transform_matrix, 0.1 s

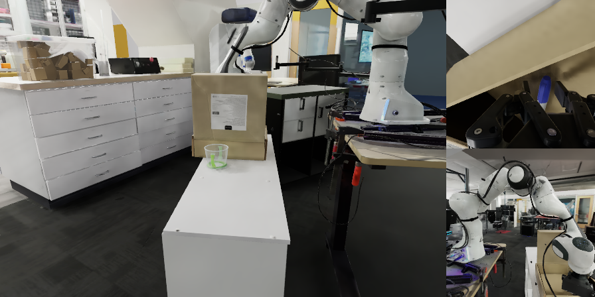R 614 -69 24, 17 33 -93, -89 45 0, 43. Camera 366 1119 388, 19 -93 -31, -98 -20 0
matrix: -0.417 -0.894 0.166 0.614 -0.829 0.449 0.334 -0.069 -0.373 0.002 -0.928 0.024; gripper: 0.043

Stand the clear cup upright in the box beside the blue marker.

matrix: -0.417 -0.894 0.162 0.612 -0.830 0.447 0.333 -0.068 -0.370 0.004 -0.929 0.026
